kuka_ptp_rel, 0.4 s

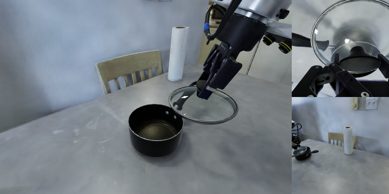R joints 12 2 2 -141 20 160 -41, 531 139 185, 26 18 -95, -59 81 -1, 66. Camera 383 450 356, 65 -55 -52, -65 -76 -2

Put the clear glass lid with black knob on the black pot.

PTP_REL {A1 2.16, A2 6.18, A3 -0.17, A4 8.00, A5 -3.10, A6 -2.16, A7 4.54}
GRIP(25.2)
